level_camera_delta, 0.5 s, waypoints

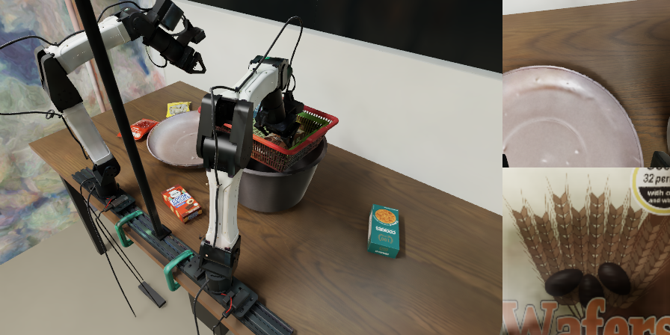R 90 526 770, 21 95 22, 75 -2 -66, 70. L -169 398 982, 52 69 50, 69 0 -72, 59. Camera 759, 1 64 77, 100 -1 0

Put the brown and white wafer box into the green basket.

R499497497504498499499 L500500500500500500501
